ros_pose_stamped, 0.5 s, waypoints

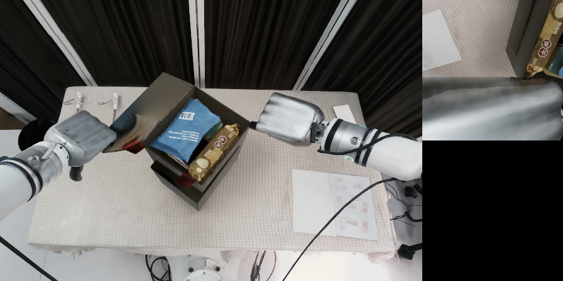R 431 -145 359, 0 0 -100, 38 92 0, 43, tips -20 95 116, -33 130 137, -31 81 79, -47 80 71, -69 77 75. L 365 236 354, -22 12 -97, 85 -46 -25, 84, tips 11 78 134, 24 148 145, 27 77 83, 41 81 70, 58 76 64. Camera 210 1 861, 37 -2 -93, 1 -100 2
right_pose: {position: {x: 0.4311, y: -0.1449, z: 0.3591}, orientation: {x: -0.196, y: -0.981, z: 0.001, w: 0.001}}
right_gripper: {position: 0.0430}
right_thumb: {thumb_x: -0.0197, thumb_y: 0.0950, thumb_z: 0.1163}
right_index: {index_x: -0.0334, index_y: 0.1298, index_z: 0.1374}
right_middle: {middle_x: -0.0312, middle_y: 0.0812, middle_z: 0.0792}
right_ring: {ring_x: -0.0471, ring_y: 0.0802, ring_z: 0.0714}
right_little: {little_x: -0.0692, little_y: 0.0774, little_z: 0.0755}
left_pose: {position: {x: 0.3651, y: 0.2357, z: 0.3543}, orientation: {x: -0.852, y: -0.510, z: 0.064, w: 0.106}}
left_gripper: {position: 0.0844}
left_thumb: {thumb_x: 0.0111, thumb_y: 0.0777, thumb_z: 0.1339}
left_index: {index_x: 0.0239, index_y: 0.1479, index_z: 0.1448}
left_middle: {middle_x: 0.0271, middle_y: 0.0770, middle_z: 0.0830}
left_ring: {ring_x: 0.0409, ring_y: 0.0807, ring_z: 0.0702}
left_little: {little_x: 0.0576, little_y: 0.0764, little_z: 0.0639}

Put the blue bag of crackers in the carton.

finished: true
